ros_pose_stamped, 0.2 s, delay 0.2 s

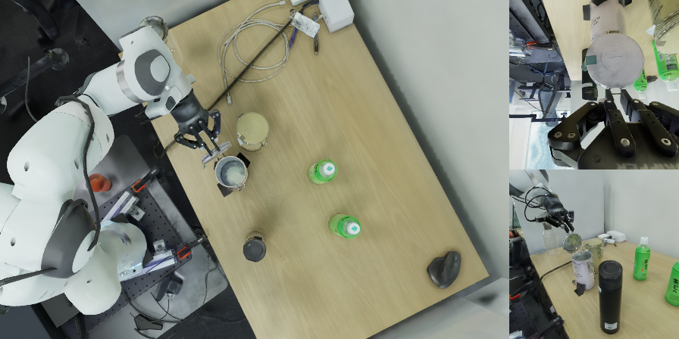R 388 53 262, -3 -80 -60, 100 -5 3, 18. Camera 399 -127 1361, 4 6 -100, 81 -58 0
pose: {position: {x: 0.3881, y: 0.0533, z: 0.2621}, orientation: {x: 0.653, y: 0.610, z: -0.317, w: 0.317}}
gripper: {position: 0.0185}

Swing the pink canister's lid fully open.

pose: {position: {x: 0.3867, y: 0.0555, z: 0.2587}, orientation: {x: 0.649, y: 0.607, z: -0.322, w: 0.325}}
gripper: {position: 0.0003}
